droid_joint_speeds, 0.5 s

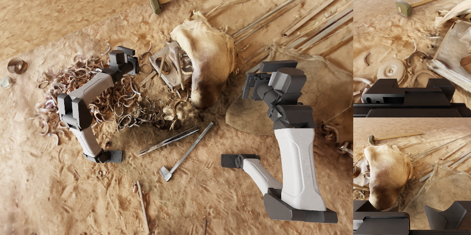R joints 1 71 71 -42 0 -1, 329 -382 209, 73 1 -69, 2 -100 1, 74. L joints -16 132 96 -9 2 2, 550 220 5, 68 -24 -70, -33 -94 0, 24. Camera 119 -126 794, 15 11 -98, 2 -99 -11

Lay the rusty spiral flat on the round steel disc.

[0.00, 0.00, 0.00, 0.00, 0.00, 0.00, 0.00, 0.00, 0.01, 0.00, 0.00, 0.00, 0.00, 0.66]
